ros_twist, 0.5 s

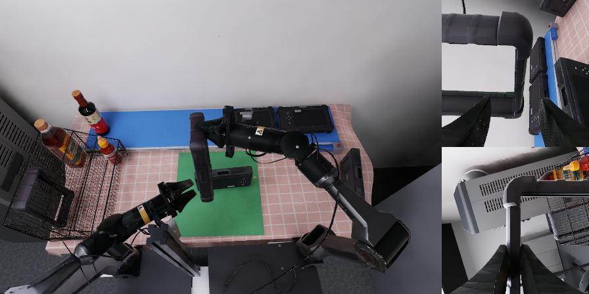R 227 18 448, 35 93 -13, -27 -3 -96, 10. L 149 71 254, 51 -85 -9, -27 -6 -96, 40. Camera -140 -20 965, 51 -1 -86, -5 -100 -2

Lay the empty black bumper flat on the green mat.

right_twist: {linear: {x: 0.000, y: -0.001, z: 0.001}, angular: {x: 0.01, y: 0.00, z: 0.01}}
right_gripper: {position: 0.000}
left_twist: {linear: {x: 0.000, y: 0.000, z: 0.000}, angular: {x: 0.00, y: 0.00, z: 0.00}}
left_gripper: {position: 0.040}
